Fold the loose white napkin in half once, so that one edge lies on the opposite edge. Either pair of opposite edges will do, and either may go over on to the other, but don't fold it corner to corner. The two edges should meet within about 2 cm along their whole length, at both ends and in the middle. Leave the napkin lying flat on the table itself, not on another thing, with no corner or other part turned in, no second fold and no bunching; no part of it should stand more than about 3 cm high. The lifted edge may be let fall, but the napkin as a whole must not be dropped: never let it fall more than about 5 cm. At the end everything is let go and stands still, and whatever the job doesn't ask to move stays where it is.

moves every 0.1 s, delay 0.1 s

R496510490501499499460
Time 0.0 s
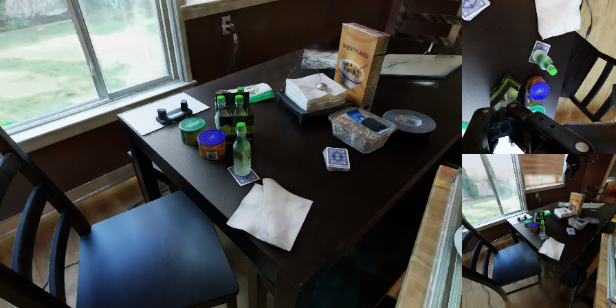C537 R543527413473595485439471427088e627449323

R492519480501499498460
R488528472502498497460
R486532468503498497461
R486533466504499498471
R492524474505500499480
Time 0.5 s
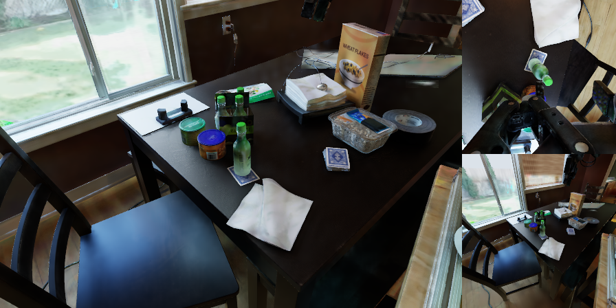C537 R539537404477596483440473425046e626449322

R493523474505500499490
R493524473505499498500
R492528470505499498500
R493522476505499498500
R493524476505499498500
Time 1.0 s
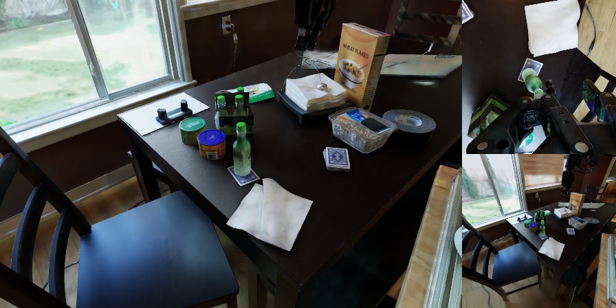C537 R535548394481597485441477423036e627449320

R492526475505499498500
R491530472505499498500
R493524478505500499500
R493526478505500498500
R492528478504499498500
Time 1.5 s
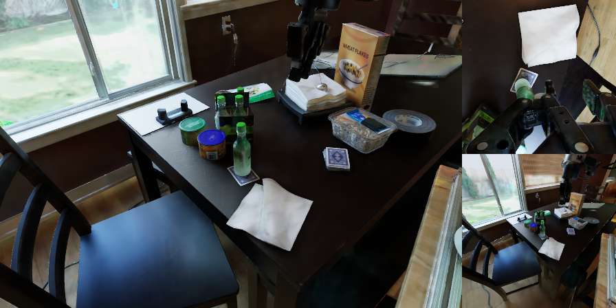C537 R532557385484598487442480421036e626449320

R490532475504499498500
R491527481504499498500
R490529480504499498500
R489532480504499498500
R488536477504499498500
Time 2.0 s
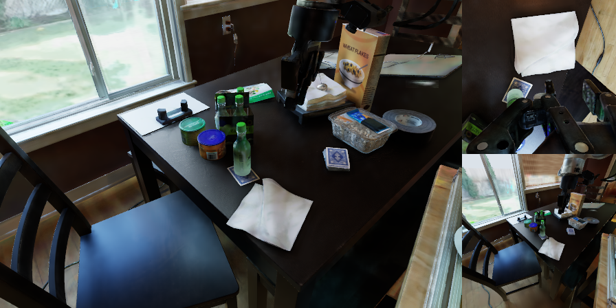C537 R529569376487599490444485419036e622449321

R490529482503499498500
R490531481503499498500
R489533481503499498500
R488538479504499498500
R490531483503500498500
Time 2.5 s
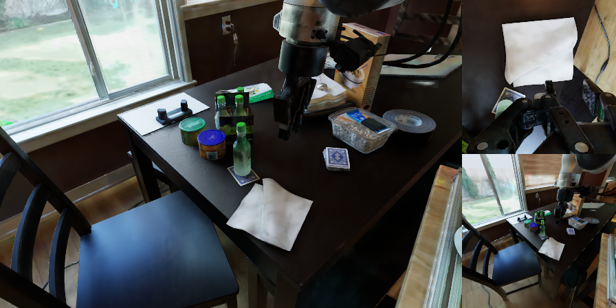C537 R525581368491599493446489417036e615448324

R490533483503499498500
R489535483503499498500
R489540481504499498500
R491533485503499498500
R491536485503499498500
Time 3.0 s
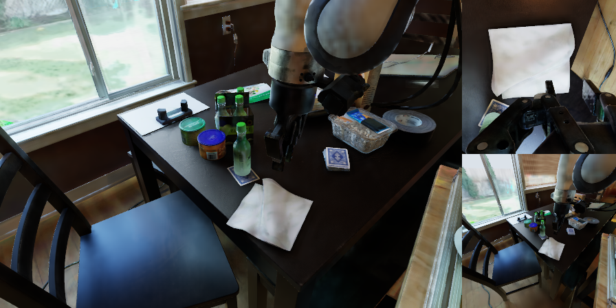C537 R523594360495600495447493416036e604449328

R491538486503498498500
R489542485503498498500
R490535487
R489537488502499498500
R488540490
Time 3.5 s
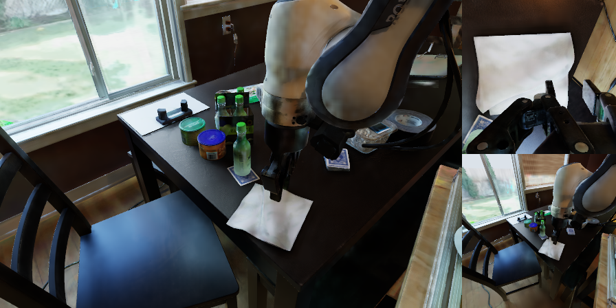C537 R522606356498600498449497414036e592452333

R487543490502499498500
R488537492
R489535496
R490531499
R491527501
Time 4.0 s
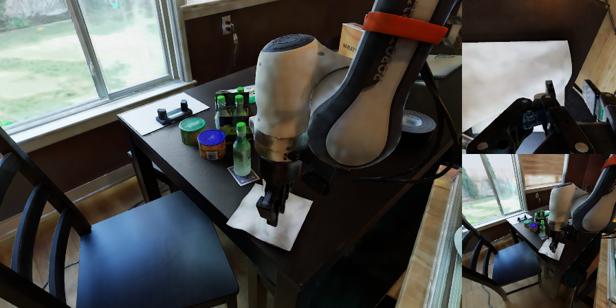C537 R520620351501600499450499413036e578458338

R492524501
R493520501
R493516501
R493513502
R493511502
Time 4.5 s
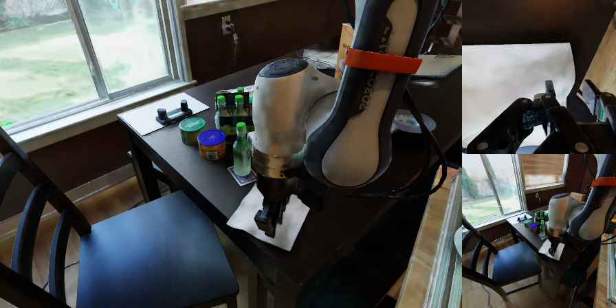C537 R520626351501600498450499413036e570463341

R494511502
R494511501
R494509501
R494506502
R494503502
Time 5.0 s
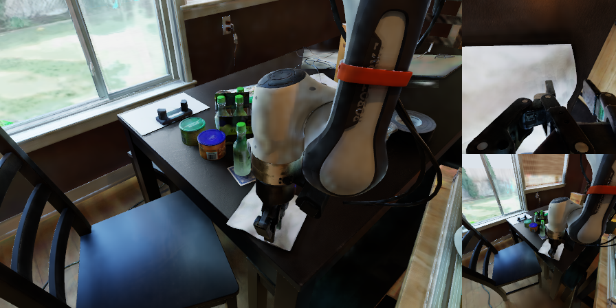C537 R519630351501600498450499413036e567465341

R495501503
R495501503
R496500502
R496501502
R498501501
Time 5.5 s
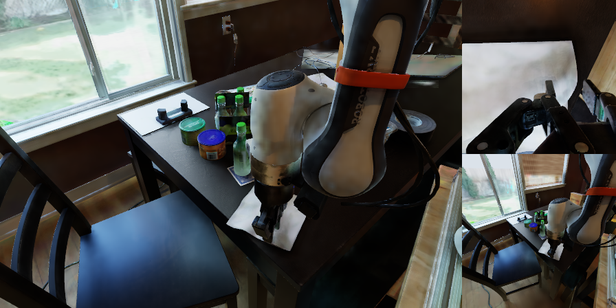C537 R518630351501600499450500414036e566466341

hold
hold
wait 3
R498501499
R495503498
R495503498500499500500
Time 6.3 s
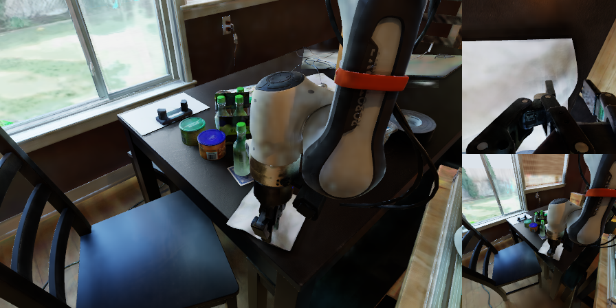C537 R518631351500600499450500414036e565466341

R494505498
R494506499
R495505499
R497506500
R498508500
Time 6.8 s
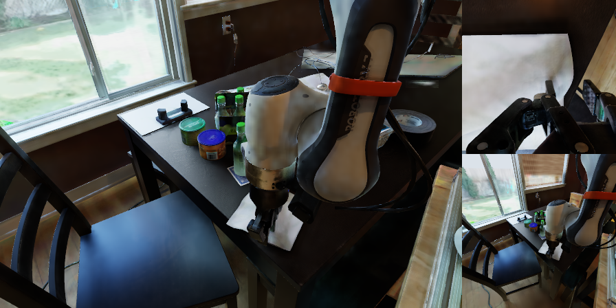C537 R516632351500600499450500413036e564468341

R499508500
R499509500
R500510500
R500509500
R500510500
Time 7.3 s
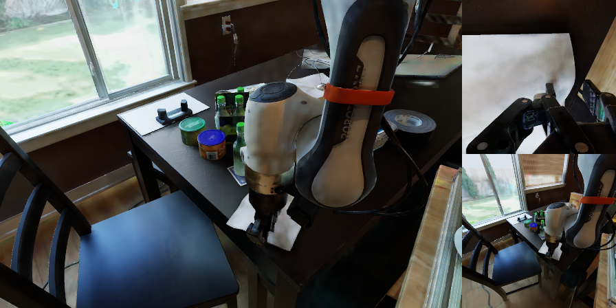C537 R516635351500600499450500413036e561470341

R499510500
R499509500
R499509500
R500500500
hold
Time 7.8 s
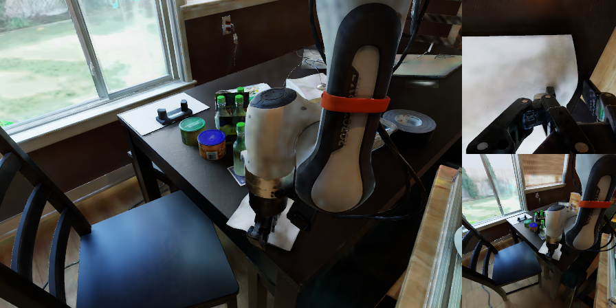C537 R516637351500600500450500413036e560471342

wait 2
R500500500500500500464
R500499500500500500464
R500499499500500500467
R501499497500500500477
R503483499499499499486
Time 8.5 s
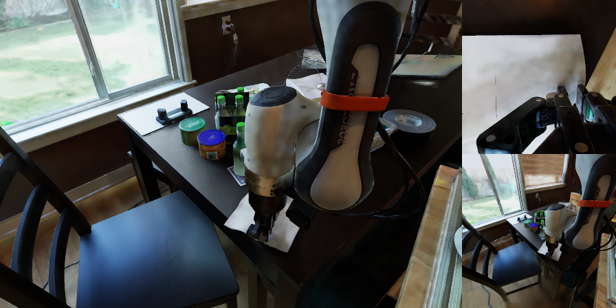C537 R515636352500600500450500413009e561470342

R506467503499500499492
R511449511499500499492
R518435518499500499492
R528432526
R535435532
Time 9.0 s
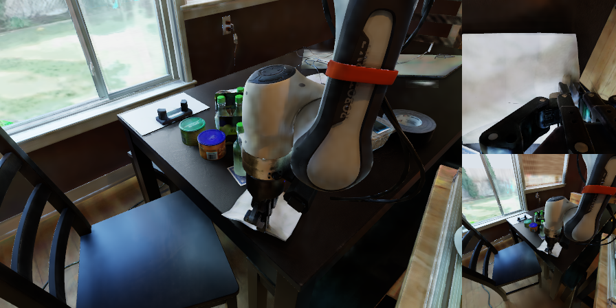C537 R515624357499600500449500414009e570464342

R540451534
R541466533
R533480520
R529494516
R525502513
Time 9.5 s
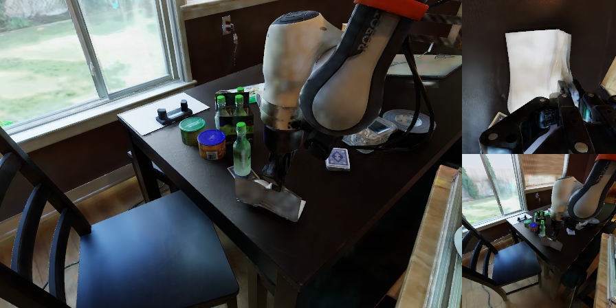C537 R525613370499600501449500414009e585455341

R523505513
R518505511
R515507510
R512509508
R510509507
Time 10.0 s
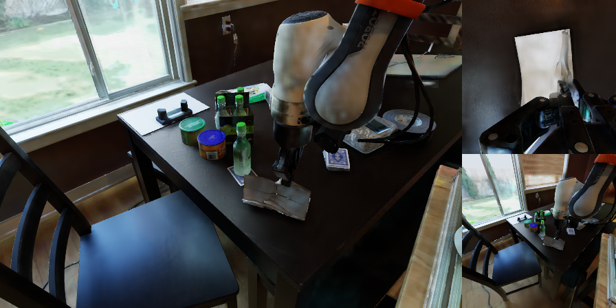C537 R530615375501600500449501414009e585456343

R509509506
R508508506
R507508506
R507508507
R506506506
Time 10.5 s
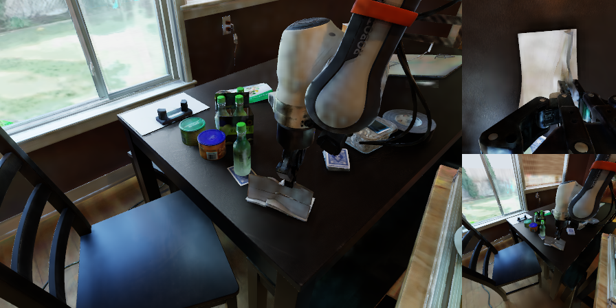C537 R532618377501600500449500414009e584457346

R505504505
R503502503
R502501502
R502500502
R502500502
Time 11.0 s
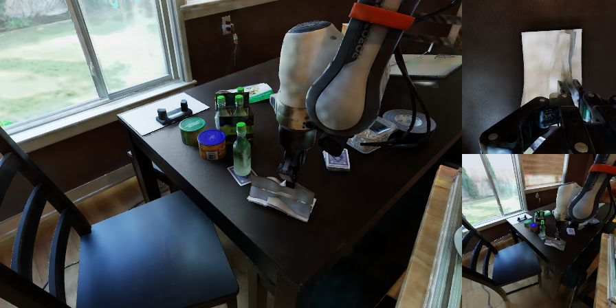C537 R533619377501600500450500414009e583458347

R502500502
hold
hold
R499500497
R499500497
